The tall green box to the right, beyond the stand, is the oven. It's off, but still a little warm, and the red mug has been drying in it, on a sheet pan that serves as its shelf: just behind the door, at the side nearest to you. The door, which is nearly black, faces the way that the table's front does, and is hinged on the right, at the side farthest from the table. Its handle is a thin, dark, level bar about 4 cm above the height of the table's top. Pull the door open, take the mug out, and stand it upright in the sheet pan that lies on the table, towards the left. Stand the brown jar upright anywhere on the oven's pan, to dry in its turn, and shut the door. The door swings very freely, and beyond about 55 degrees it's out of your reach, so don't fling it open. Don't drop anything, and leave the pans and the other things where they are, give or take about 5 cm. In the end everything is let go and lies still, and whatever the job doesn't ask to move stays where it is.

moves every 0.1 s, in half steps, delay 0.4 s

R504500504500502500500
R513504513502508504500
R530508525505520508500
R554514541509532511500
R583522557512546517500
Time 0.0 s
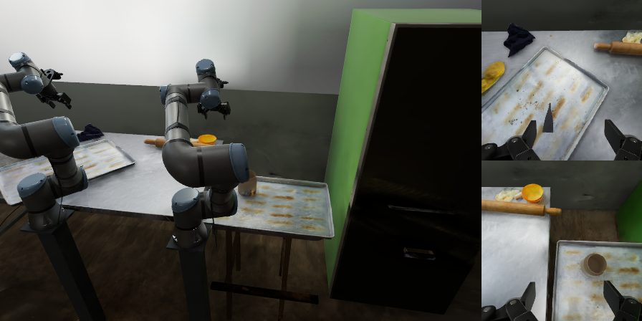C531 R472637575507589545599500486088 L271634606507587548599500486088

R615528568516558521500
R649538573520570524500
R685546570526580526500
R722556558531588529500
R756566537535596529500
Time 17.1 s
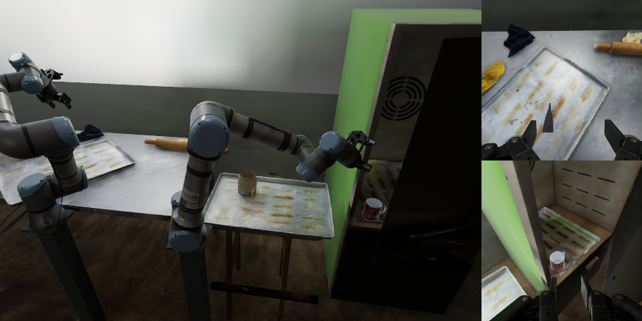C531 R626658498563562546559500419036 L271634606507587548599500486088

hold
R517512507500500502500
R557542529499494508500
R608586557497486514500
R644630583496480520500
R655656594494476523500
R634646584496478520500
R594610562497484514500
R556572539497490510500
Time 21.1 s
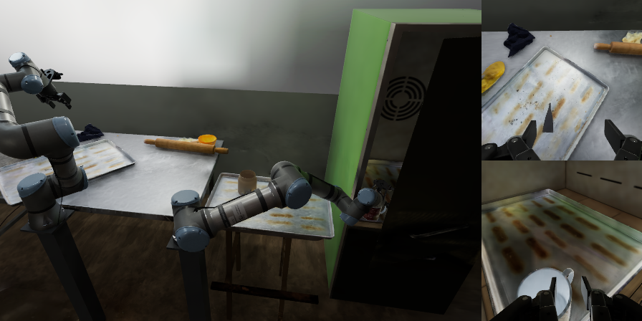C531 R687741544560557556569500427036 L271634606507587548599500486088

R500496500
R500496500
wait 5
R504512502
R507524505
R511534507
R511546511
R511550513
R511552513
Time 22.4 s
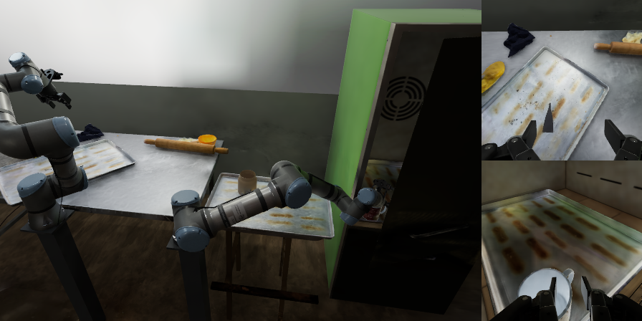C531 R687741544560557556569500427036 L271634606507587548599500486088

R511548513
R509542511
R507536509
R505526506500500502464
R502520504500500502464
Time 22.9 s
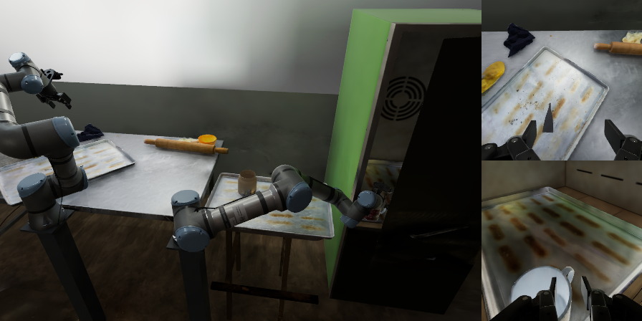C531 R689746545560557556569500427036 L271634606507587548599500486088

R500514504500500502464
R500510502
R498508502500500500473
R498508502500500500488
R498506502500500500489
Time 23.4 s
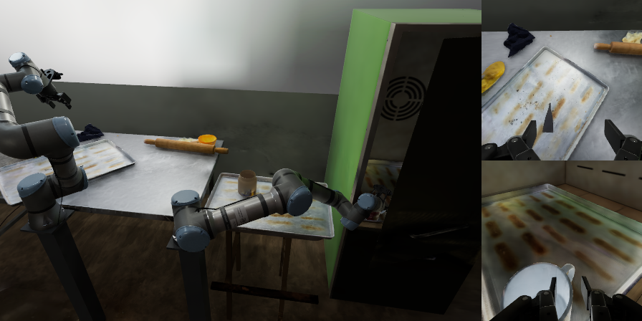C531 R690750546560557556569500427031 L271634606507587548599500486088

R498506502500500500489
R498506502
R498506502
R498506500
R498506500
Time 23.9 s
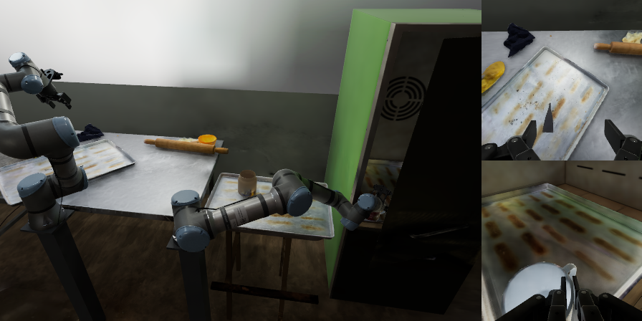C531 R690750547560557556568500427011 L271634606507587548599500486088

R497458490
R494410480
R475386448
R458366415
R440368389
R447402406
R439406399
R430406396
R418398387
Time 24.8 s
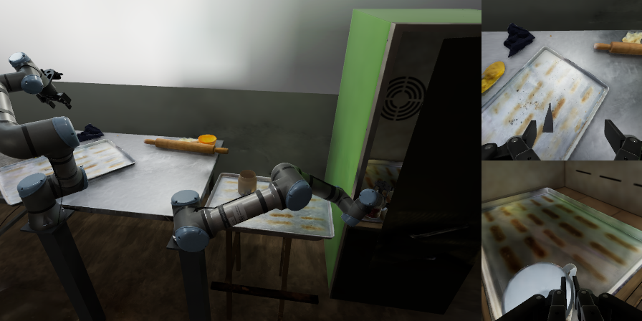C531 R687740542559558556569501427011 L271634606507587548599500486088

R434416410
R422412411
R412410412500496498490
R395402407500494498490
R383394404500492498490
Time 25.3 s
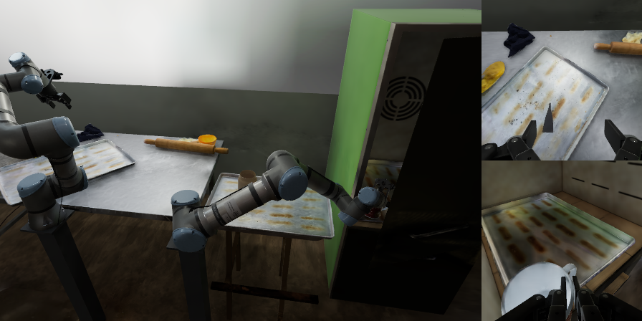C531 R677727526559558556569501427011 L271634606507587548599500486088

R407414426500494498490
R399412431500492498490
R390410436500492498490
R374404439500492500490
R358396444500492500490
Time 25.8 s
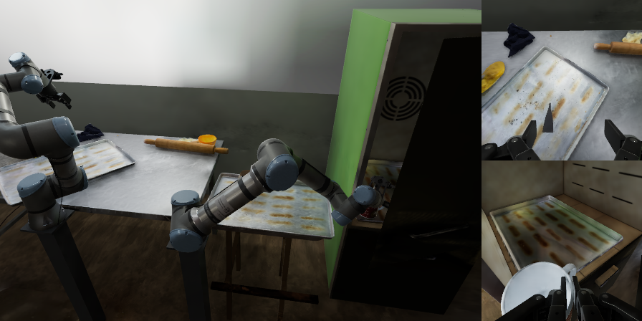C531 R664714513558558557570501429011 L271634606507587548599500486088

R388418458500494500490
R381416473500494498490
R376414483500492498490
R361404494500492498490
R350396504500490498490
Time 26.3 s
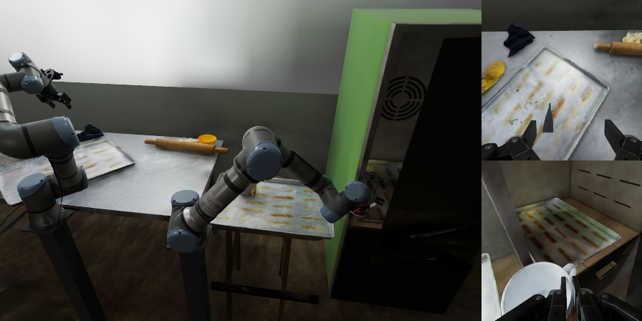C531 R647701504556558560573500431011 L271634606507587548599500486088

R382418505500492498490
R379418513500492500490
R373416517500492500490
R399432517
R427448513
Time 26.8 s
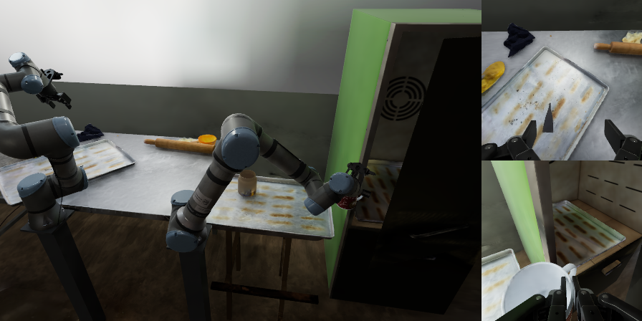C531 R627688502553558562575500434011 L271634606507587548599500486088

R457468508
R476482504
R488488501
R492492501
R496494500
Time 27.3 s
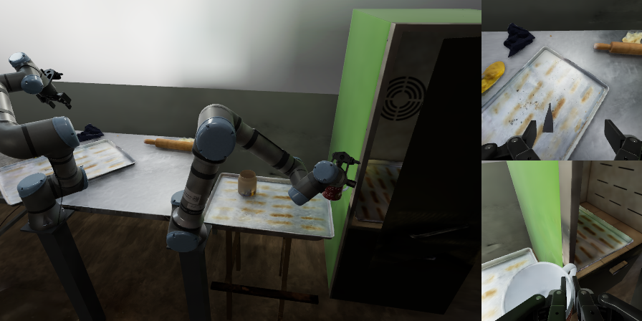C531 R612678504551558563578500437011 L271634606507587548599500486088

R498496500
hold
hold
hold
hold
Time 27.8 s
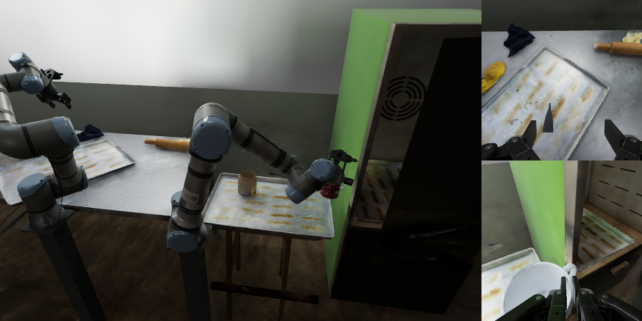C531 R609676504551558564578500437011 L271634606507587548599500486088

R499500508
R491496531500496500490
R476490566500492500490
R456482610500488502490
R431474653498482502490
R403466693498476504490
R372462726496470504490
R392470680496476504490
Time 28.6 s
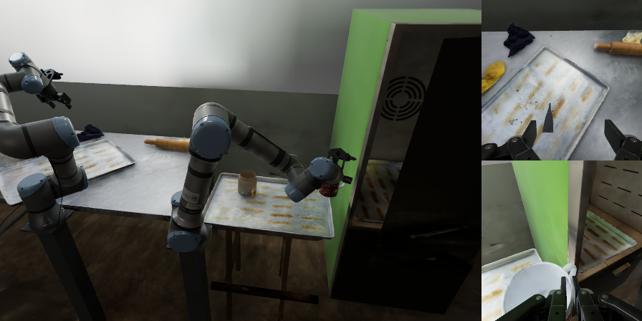C531 R608676508550558565579500439011 L271634606507587548599500486088

R365468695496472504490
R334466706496468504490
R362474665498474504490
R326470682498470504490
R292470687496466504490
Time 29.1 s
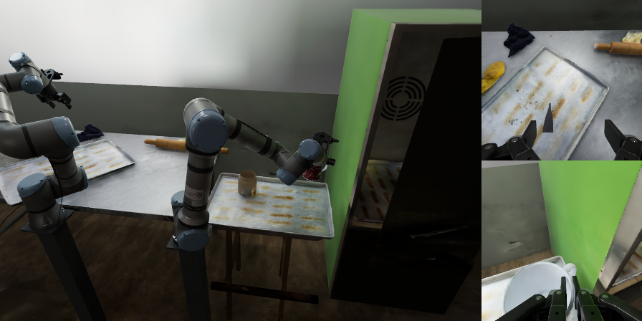C531 R594671535541559569586501449011 L271634606507587548599500486088

R327476648498472502490
R289476656496468502490
R259476650496464502490
R302482616498470502490
R269482613498466502490
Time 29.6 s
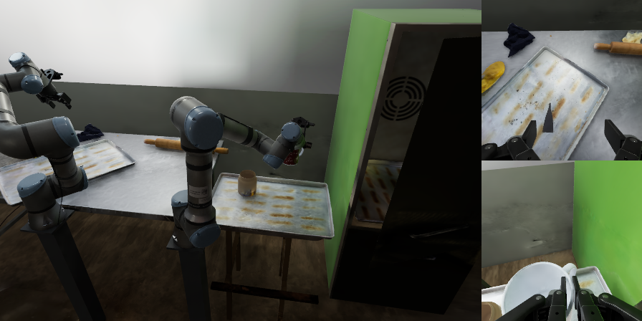C531 R570666564528561574593502463011 L271634606507587548599500486088

R246484601498462502490
R294488577498470502490
R267490567498466502490
R254494552498464502490
R231496540498460502490
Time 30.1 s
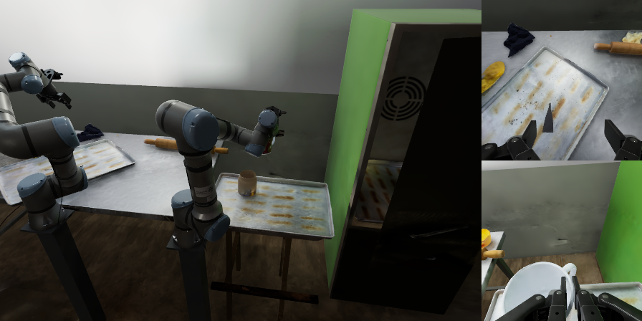C531 R538663585514562577598503479011 L271634606507587548599500486088

R285500525500468502490
R286502509500466502490
R293506497500466502490
R288508485500464502490
R291510475500464502490
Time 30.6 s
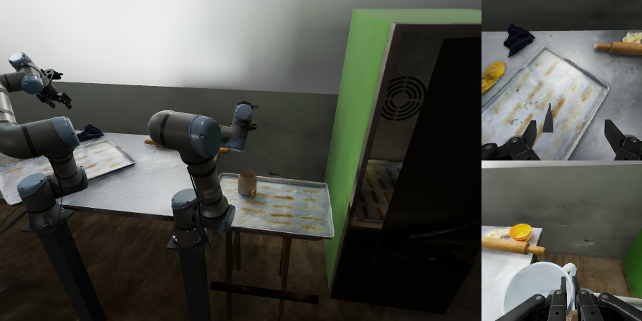C531 R505661595501563578600503496011 L271634606507587548599500486088

R308512467500466502490
R332514463500470502490
R362514464500474502490
R393512468500480502490
R423510475500486502490
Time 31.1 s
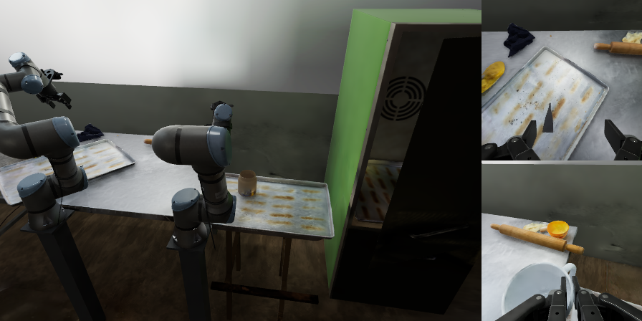C531 R469661595484562577598505517011 L271634606507587548599500486088

R452508484500492500490
R475504490
R488504495
R496502496
hold
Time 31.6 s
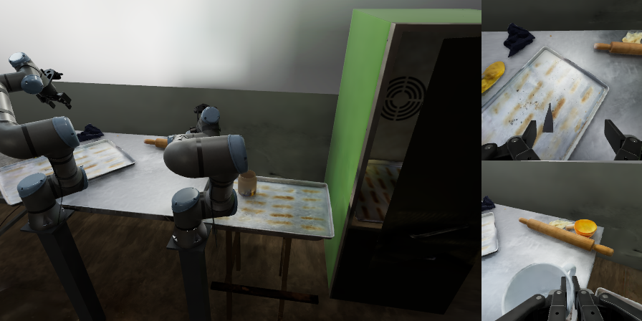C531 R449663591474562574596505529011 L271634606507587548599500486088

hold
R495500507
R482494522500496500490
R458486548500492500490
R427476581500488500490
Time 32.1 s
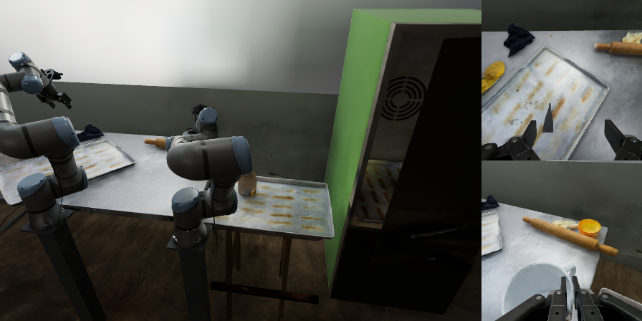C531 R446663590473562574595505531011 L271634606507587548599500486088

R390470614500482500490
R350470644500478500490
R310478670500474502490
R342486637500478502490
R310500648502476502490
